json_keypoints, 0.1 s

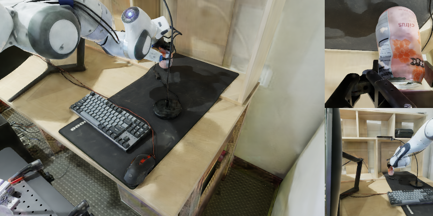R 914 97 122, 72 7 -69, -10 100 0, 66. Camera 96 -487 614, 61 45 -66, 59 -81 0
{"arm": {"points": [827.5, 88.1, 204.7, 918.1, 54.0, 121.8, 909.9, 139.7, 122.2]}}

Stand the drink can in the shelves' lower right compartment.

{"arm": {"points": [855.6, 82.9, 196.9, 947.7, 49.2, 115.7, 939.3, 134.1, 115.8]}}
